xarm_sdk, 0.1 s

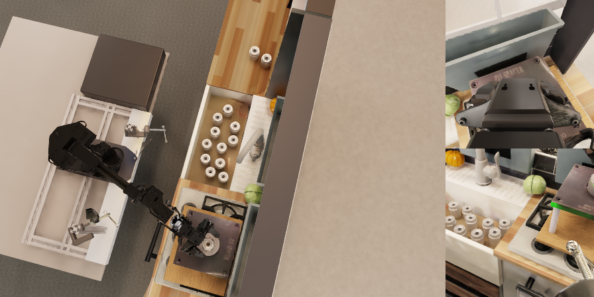R 364 -150 189, 66 -27 -70, -40 -91 -3, 50. Camera 399 -114 1241, -5 20 -98, 97 24 0
arm.set_servo_cartesian([364.1, -149.6, 188.6, -177.7, -45.2, -25.4])
arm.set_gripper_position(850)

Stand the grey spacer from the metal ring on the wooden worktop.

arm.set_servo_cartesian([365.3, -150.4, 184.4, -178.7, -45.2, -24.3])
